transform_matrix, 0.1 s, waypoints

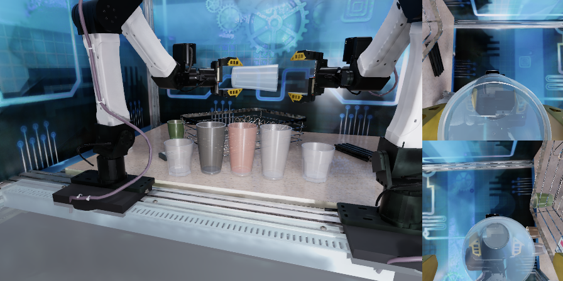R 361 -99 266, 46 89 -1, -1 0 -100, 92. L 359 66 262, 51 -86 -1, 1 0 100, 68. Camera -508 -101 294, 92 28 -27, 29 -96 0
right matrix: 0.886 -0.005 0.464 0.361 -0.464 -0.003 0.886 -0.099 -0.003 -1.000 -0.005 0.266; gripper: 0.092
left matrix: 0.859 0.005 0.512 0.359 0.512 -0.003 -0.859 0.066 -0.003 1.000 -0.005 0.262; gripper: 0.068

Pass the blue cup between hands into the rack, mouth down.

right matrix: 0.916 0.025 0.400 0.340 -0.395 -0.112 0.912 -0.136 0.067 -0.993 -0.093 0.254; gripper: 0.093
left matrix: 0.883 -0.030 0.469 0.360 0.461 -0.137 -0.877 0.094 0.091 0.990 -0.107 0.263; gripper: 0.028
